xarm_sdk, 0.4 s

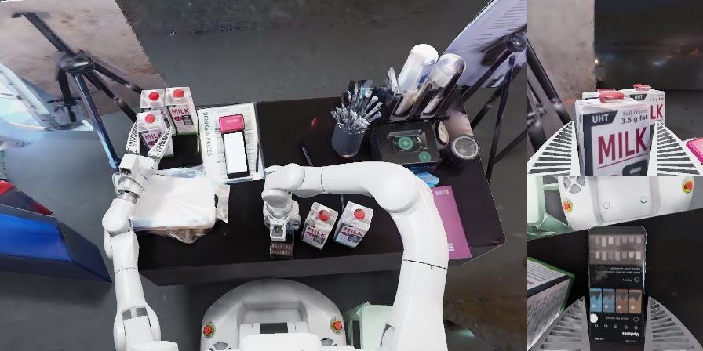R 430 -41 18, 0 -8 -100, 12 99 -8, 79. L 733 368 155, 97 -24 0, -24 -97 -2, 101. Camera 27 20 1324, 41 0 -91, -3 -100 -1
right.set_servo_cartesian([430.3, -41.3, 17.7, -175.3, 0.4, 173.1])
right.set_gripper_position(556)
left.set_servo_cartesian([732.6, 368.0, 155.2, -100.9, -88.6, -92.9])
left.set_gripper_position(712)

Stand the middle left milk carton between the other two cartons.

right.set_servo_cartesian([430.5, -41.7, 19.4, -175.2, 0.3, 173.2])
right.set_gripper_position(205)
left.set_servo_cartesian([732.4, 367.0, 155.2, -101.7, -88.5, -92.2])
left.set_gripper_position(302)
